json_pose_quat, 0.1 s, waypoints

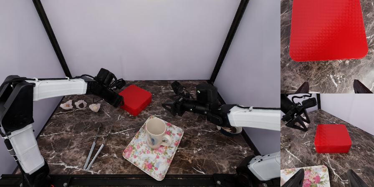R 305 -132 192, 60 73 -33, 77 -63 0, 69. L 387 134 118, 45 -36 -82, -63 -77 0, 69. Camera -171 -3 652, 76 1 -65, 0 -100 -1
{"right": {"position": [0.305, -0.132, 0.192], "rotation": [0.249, -0.738, -0.348, -0.522], "gripper": 0.069}, "left": {"position": [0.387, 0.134, 0.118], "rotation": [0.099, 0.898, -0.321, 0.284], "gripper": 0.069}}

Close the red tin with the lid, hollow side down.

{"done": true}
